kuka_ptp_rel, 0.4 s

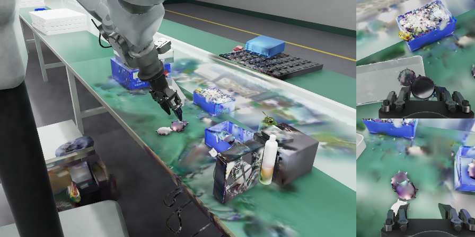R joints 21 51 -88 111 124 -12 52, 455 -64 88, 40 14 -91, 35 -93 1, 55. L joints -10 -39 78 -107 -105 19 -50, 487 165 83, 53 -7 -84, -25 -96 -8, 46. Camera 162 -858 530, 32 82 -47, 93 -36 0

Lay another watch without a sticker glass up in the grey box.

R: PTP_REL {A1 -2.49, A2 3.05, A3 -0.53, A4 3.09, A5 -1.67, A6 4.17, A7 3.69}
R: GRIP(55.0)
L: PTP_REL {A1 -1.56, A2 11.10, A3 0.68, A4 4.89, A5 7.36, A6 2.99, A7 19.90}
L: GRIP(32.5)
